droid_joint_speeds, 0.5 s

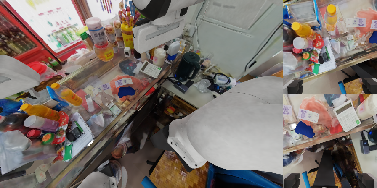R joints 0 -35 -1 -159 -3 119 43, 321 -251 346, -8 -3 -100, 4 -100 3, 78. L joints 0 -38 0 -160 0 121 45, 325 236 362, -2 -1 -100, 1 -100 1, 78. Camera 59 -20 600, 42 -24 -88, -50 -87 0

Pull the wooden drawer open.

[-0.13, 0.31, -0.06, -0.01, -0.34, 0.15, -0.23, 0.00, 0.00, 0.00, 0.00, 0.00, 0.00, 0.00, 0.00, 0.00]
